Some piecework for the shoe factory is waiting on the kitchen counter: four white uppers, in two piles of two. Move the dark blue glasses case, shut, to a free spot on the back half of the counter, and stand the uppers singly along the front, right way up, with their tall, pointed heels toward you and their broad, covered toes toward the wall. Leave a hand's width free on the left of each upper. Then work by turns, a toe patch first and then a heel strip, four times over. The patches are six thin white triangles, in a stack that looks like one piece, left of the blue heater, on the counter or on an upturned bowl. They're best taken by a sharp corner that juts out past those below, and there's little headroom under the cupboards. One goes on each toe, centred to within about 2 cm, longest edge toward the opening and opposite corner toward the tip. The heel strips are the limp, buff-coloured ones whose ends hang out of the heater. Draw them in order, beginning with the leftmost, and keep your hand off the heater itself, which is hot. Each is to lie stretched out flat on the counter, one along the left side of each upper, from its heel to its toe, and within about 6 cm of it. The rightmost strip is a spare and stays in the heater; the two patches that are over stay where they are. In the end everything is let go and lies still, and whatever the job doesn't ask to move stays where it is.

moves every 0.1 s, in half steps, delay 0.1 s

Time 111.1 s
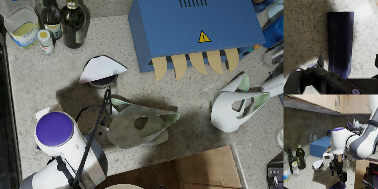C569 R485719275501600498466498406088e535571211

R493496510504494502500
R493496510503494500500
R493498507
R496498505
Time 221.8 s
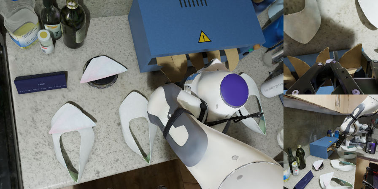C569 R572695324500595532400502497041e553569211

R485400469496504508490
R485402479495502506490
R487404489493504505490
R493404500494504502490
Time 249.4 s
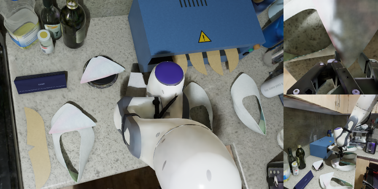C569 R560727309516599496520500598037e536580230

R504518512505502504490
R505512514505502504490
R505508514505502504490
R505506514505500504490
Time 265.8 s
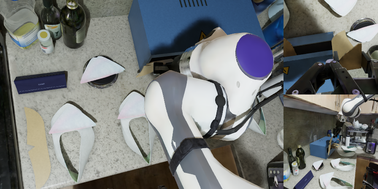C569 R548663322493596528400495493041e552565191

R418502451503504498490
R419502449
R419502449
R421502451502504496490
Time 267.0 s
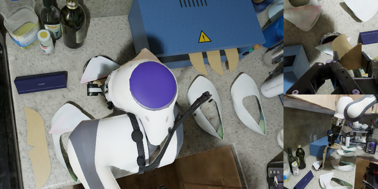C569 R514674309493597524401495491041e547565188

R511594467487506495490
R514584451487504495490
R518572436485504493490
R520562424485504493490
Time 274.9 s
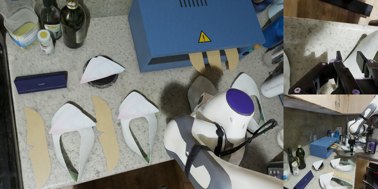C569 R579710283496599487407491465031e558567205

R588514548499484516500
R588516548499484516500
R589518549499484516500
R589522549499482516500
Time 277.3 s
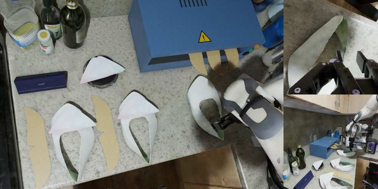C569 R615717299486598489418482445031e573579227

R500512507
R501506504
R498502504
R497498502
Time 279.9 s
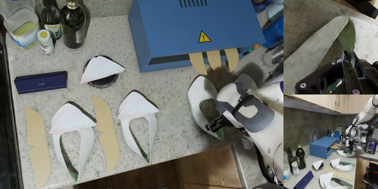C569 R613728297482598488419479446005e575584232

R502510503502498499495
R502510503500498497495
R502510503500498497495
R502510503
R502510503
R502510503
R502510503
R502494503
R502478503
R502478503
R502478503
R503480500
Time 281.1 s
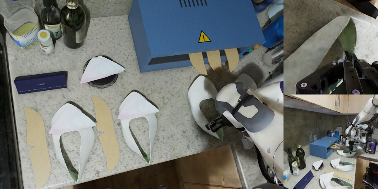C569 R613728298483598488419479445005e575583232

R502482499
R503484498
R504488495
R501494492
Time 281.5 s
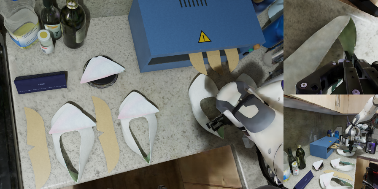C569 R614725299484598490419481445005e574583232

R500498490
R497500490
R497500492
R498500494
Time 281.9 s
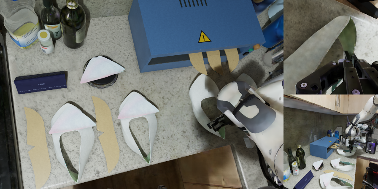C569 R614725298484598488419480445005e574582231

hold
hold
hold
hold
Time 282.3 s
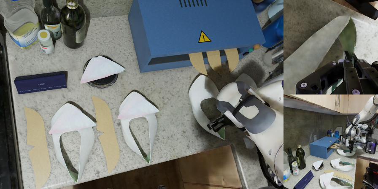C569 R614725298484598488419480445005e574582231

hold
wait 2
R478498486501504502495
R461498476
R457496474
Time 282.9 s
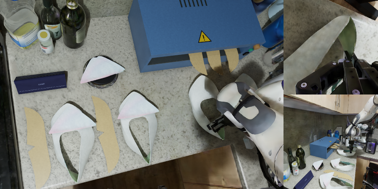C569 R612725296483598487419479446005e573581230

R455496475504504502495
R463498482506506501495
R468500486506506501495
R471502491507506500495
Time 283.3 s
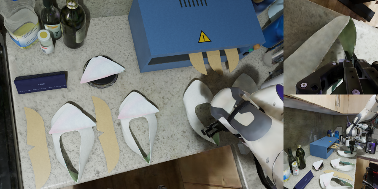C569 R606725291482597486419477447005e571579227

R475502496507506500495
R478502501507504500495
R484508504507504500495
R487512509508504501495
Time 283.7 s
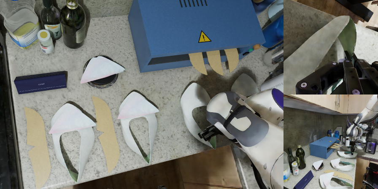C569 R603725289482597486418477447005e570578226

R491518511508504501495
R492518513508504501495
R494516516507504503495
R496512518506502501495
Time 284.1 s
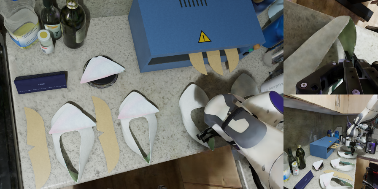C569 R602726288482597486418478448005e570577226

R498510518506502501495
R498510518506502501495
R498510518506502501495
R499512516506502501495
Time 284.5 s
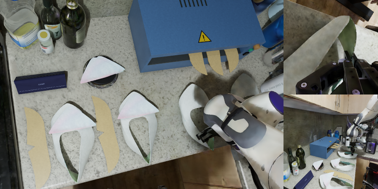C569 R602726289482598487417478448005e570578226

R499510513
R502510506
R502506503
R504502502
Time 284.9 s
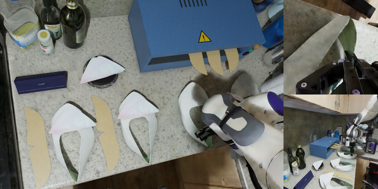C569 R602727290482598489417479449005e570578227

R504498502
R504498502
R504498502
hold
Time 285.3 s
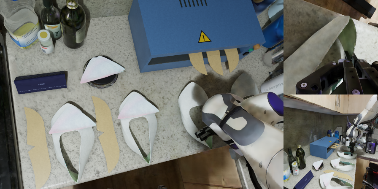C569 R602727290482598489417479448005e570578227

hold
hold
hold
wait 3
R499498498500500500527
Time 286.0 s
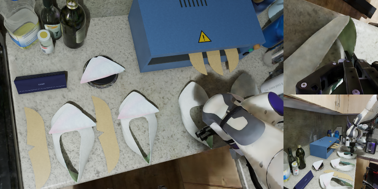C569 R602727290482598489417479448005e570578227

R499498498500500500527
R499498498500500500525
R499498498500500500515
R499498498500500500506
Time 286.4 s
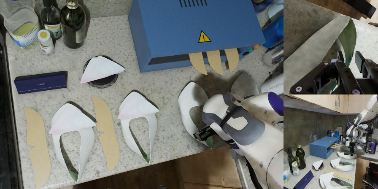C569 R602727290482598489417479448033e570578227

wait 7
R504470502
R509442506
R504420512500504500500
R499408516499508498500
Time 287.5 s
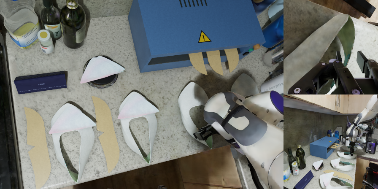C569 R602723292481598490418478448032e570577225

R472432520495518496532
R447460523493524493532
R428488527490528490528
R417504528487530489519
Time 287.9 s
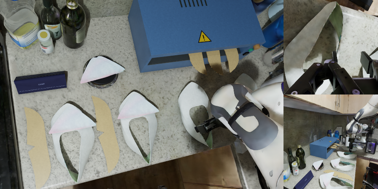C569 R596714296480598492413478456055e567574221

R414510527489532488509
R419512528490532490500
R423514530492534489500
R427516532493534487500
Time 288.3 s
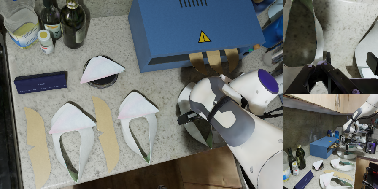C569 R582714301480597489407478470064e562574222

R425518536493534487500
R424520538495534489500
R424522542495534489500
R424522545495536489500
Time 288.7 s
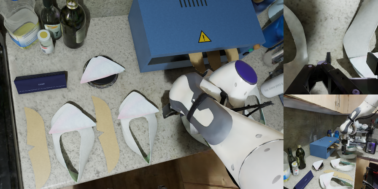C569 R570715305482598489403481485064e559574224

R425522549496536488500
R421522552497536490500
R421522552496536491500
R421522552496536491500
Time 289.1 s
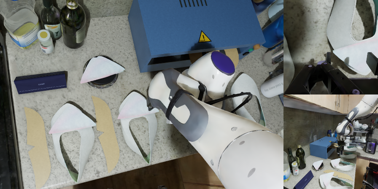C569 R557716310484598489401484501064e555576226

R420522553496536491500
R420522553496536491500
R417524552496536491500
R417524552496536491500
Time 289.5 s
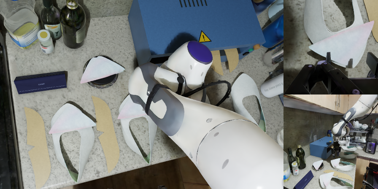C569 R545717316485598489402487517064e550578230

R417524552496536491500
R417524552497536492500
R418524551497536492500
R417524549496536491500
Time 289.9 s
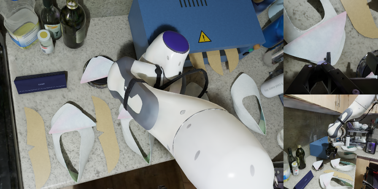C569 R532718322486599490406490533064e545581234

R417524549496536491500
R417522549494536492500
R419522548494536492500
R422522549493536490500
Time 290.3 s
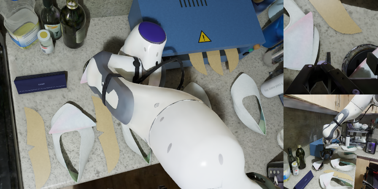C569 R518719328487599491412492547064e540585237

R448520537494526492500
R451522535494524492500
R456520531494524492500
R458518530494524492500
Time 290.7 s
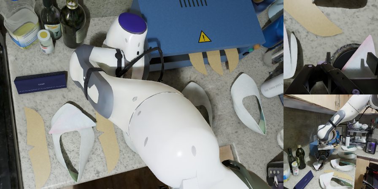C569 R509720333487599491418495557064e535589241

R467518523497518492500
R471518521497516492500
R476518517495516493500
R477516516495514493500
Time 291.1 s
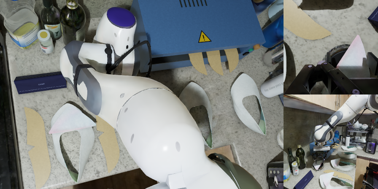C569 R504721335488599491422496563064e533591242

R479514515497514495500
R480514514498512494500
R484514512498512494500
R484514512497512492500
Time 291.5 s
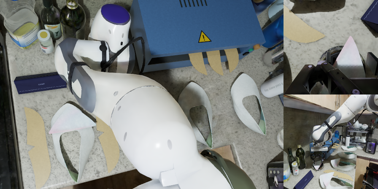C569 R501721337488599491425497566064e531593243

R485514510495510493500
R490514510495508493500
R495514506498506494500
R499516506498506494500
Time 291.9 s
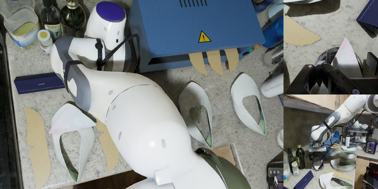C569 R499721338488599490427498568064e530594244

R501514504498506494500
R501514504498506494500
R500512503498506494500
R498512501
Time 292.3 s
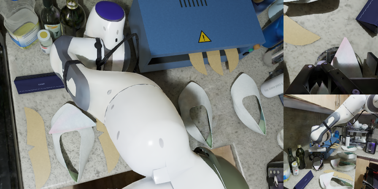C569 R499722338489599490428499569064e529595244

R498508501
R501504502
hold
R504498499
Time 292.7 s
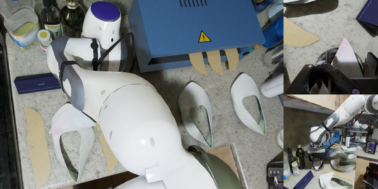C569 R498723338491599490429500570064e528596245

hold
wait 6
R495520493
R493540490
R490556490
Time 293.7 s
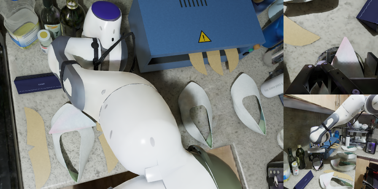C569 R499724338491599489429501570064e527597245

R490566493
R490560500
R492548503
R492530506505500504500
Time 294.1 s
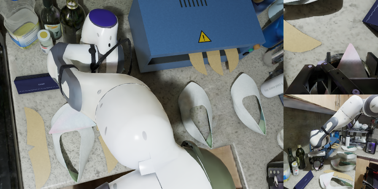C569 R498732336492599488429503570064e526600247

R491516509505500504500
R493508510505498504500
R494506509505498504500
R494506509505498504500
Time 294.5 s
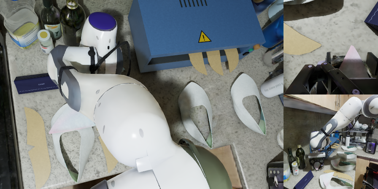C569 R498733336491599488429503571064e526601247

R494506509505498504500
R496506508504498502460
R498506504503498500460
R500506500501498502460
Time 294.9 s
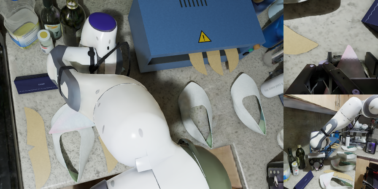C569 R497733337490599490429500570050e526601248

R502504499500498500460
R502502499500500500460
R502500499500500500464
R502500499500500500464
